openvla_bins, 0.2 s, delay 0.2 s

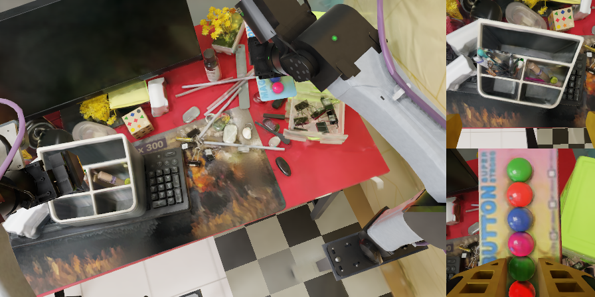R 86 -167 637, -7 -27 96, 99 -14 3, 20. L -304 51 612, -4 -9 100, 94 -35 0, 93. Camera 865, -11 -35 -93

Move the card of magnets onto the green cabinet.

146 109 156 129 132 143 0 128 128 128 128 128 128 255
